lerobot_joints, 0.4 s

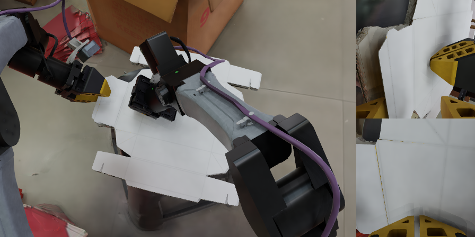R joints 35 133 95 -29 -23 48, 387 123 14, 7 53 -85, -12 -84 -53, 0. L joints 15 145 110 -84 49 36, 401 210 34, -11 -81 -57, -7 -57 82, 40. Camera 118 7 700, 34 4 -94, 10 -99 0
{"right_j1.pos": 35.4, "right_j2.pos": 133.1, "right_j3.pos": 95.5, "right_j4.pos": -29.2, "right_j5.pos": -23.0, "right_j6.pos": 48.3, "right_grip.pos": 0, "left_j1.pos": 15.2, "left_j2.pos": 144.6, "left_j3.pos": 109.8, "left_j4.pos": -84.1, "left_j5.pos": 49.1, "left_j6.pos": 35.7, "left_grip.pos": 43}

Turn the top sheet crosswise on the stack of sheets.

{"right_j1.pos": 35.4, "right_j2.pos": 133.8, "right_j3.pos": 95.1, "right_j4.pos": -29.5, "right_j5.pos": -22.2, "right_j6.pos": 48.3, "right_grip.pos": 0, "left_j1.pos": 15.1, "left_j2.pos": 144.9, "left_j3.pos": 110.0, "left_j4.pos": -85.0, "left_j5.pos": 49.2, "left_j6.pos": 35.7, "left_grip.pos": 43}
